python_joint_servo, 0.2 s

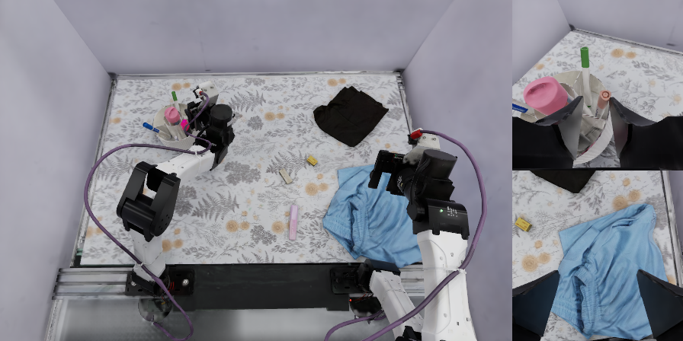R joints -11 55 54 -43 -1 0, 263 -351 189, 71 -12 -69, -17 -98 -1, 93. L joints -27 120 75 31 -63 1, 520 216 136, 79 60 -11, 57 -79 -23, 33. Camera 4 9 896, 37 0 -93, -1 -100 -1
right.servo_j([-0.184, 0.962, 0.941, -0.743, -0.016, 0.002])
right.gripper.move(0.093)
left.servo_j([-0.465, 2.096, 1.310, 0.536, -1.101, 0.012])
left.gripper.move(0.033)

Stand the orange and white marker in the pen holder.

left.servo_j([-0.491, 2.065, 1.290, 0.512, -1.119, -0.004])
left.gripper.move(0.034)
